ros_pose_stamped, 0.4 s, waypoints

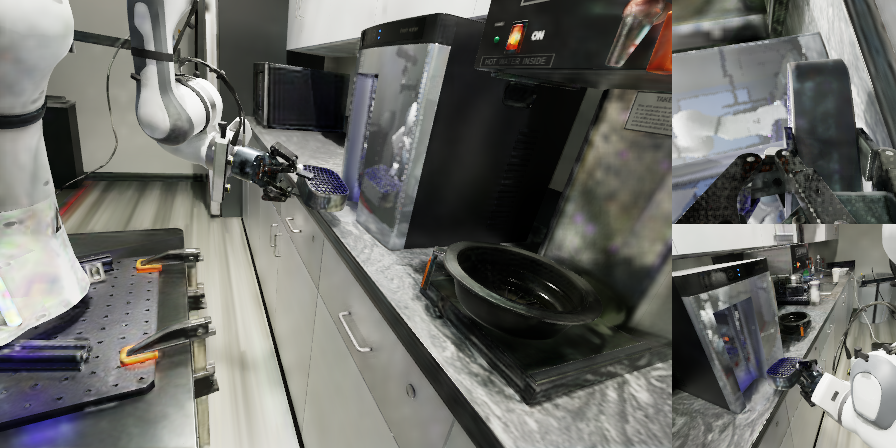R 446 160 48, 78 -59 -19, -6 24 -97, 45. Camera 186 -479 263, 44 81 -40, 90 -43 12
pose: {position: {x: 0.4455, y: 0.1596, z: 0.0479}, orientation: {x: -0.289, y: 0.716, z: -0.545, w: 0.326}}
gripper: {position: 0.0448}

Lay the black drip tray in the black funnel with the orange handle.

pose: {position: {x: 0.4386, y: 0.0216, z: 0.0726}, orientation: {x: -0.083, y: 0.836, z: -0.422, w: 0.342}}
gripper: {position: 0.0048}
